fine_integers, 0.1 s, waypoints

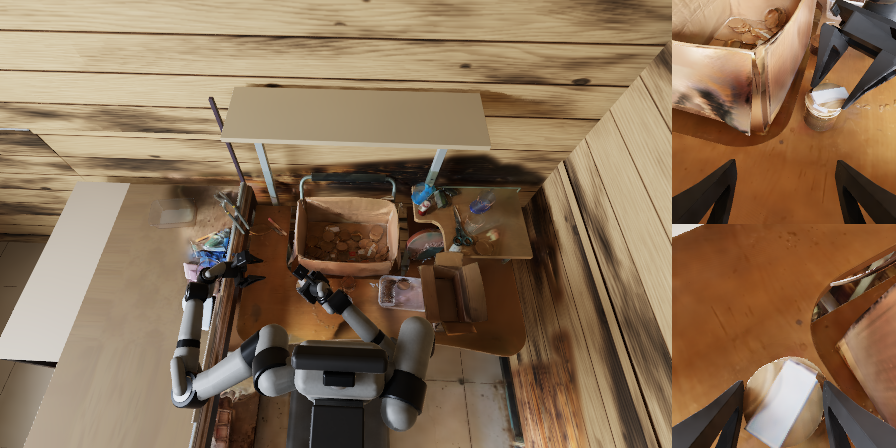R 332 148 125, 36 62 -70, 86 -51 -1, 49. L 356 294 200, 23 -84 -50, -96 -27 0, 62. Camera -96 -1 1373, 48 3 -88, 4 -100 -1
33216,14819,12514,-22428,-12750,-9462,4855,35571,29360,19966,18249,-13918,10596,6210

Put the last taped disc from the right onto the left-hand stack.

33320,14801,12598,-22437,-12738,-9632,4491,35559,29319,20023,18238,-13892,10625,6298
